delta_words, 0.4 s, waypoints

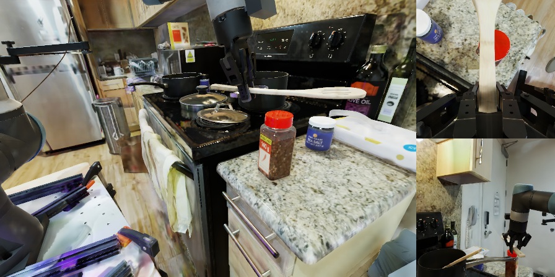R 82 96 429, 23 96 -15, -54 0 -84, 21. Camera 213, -3 43 90, 100 6 0

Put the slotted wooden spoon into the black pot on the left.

R left 31 up 109 away 60 ccw 18 tipleft 1 close 21
